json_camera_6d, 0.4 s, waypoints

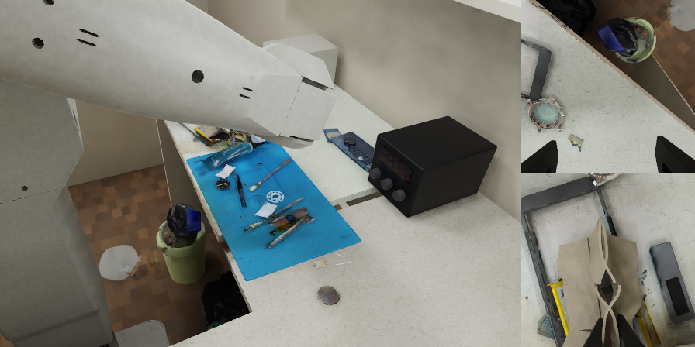R -126 -153 1051, -18 40 90, 93 -22 29, 8. L -281 -281 1097, 1 79 62, -90 -27 36, 60. Camera 583, 0 -79 -61
{"right": {"position": [-0.126, -0.153, 1.051], "rotation": [-0.315, -0.889, 0.333, 0.932, -0.224, 0.286], "gripper": 0.008}, "left": {"position": [-0.281, -0.281, 1.097], "rotation": [-0.445, 0.558, -0.700, -0.895, -0.268, 0.355], "gripper": 0.060}}

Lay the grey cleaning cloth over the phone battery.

{"right": {"position": [-0.130, -0.144, 1.058], "rotation": [-0.317, -0.888, 0.334, 0.929, -0.221, 0.295], "gripper": 0.000}, "left": {"position": [-0.281, -0.281, 1.097], "rotation": [-0.446, 0.558, -0.700, -0.895, -0.268, 0.356], "gripper": 0.060}}
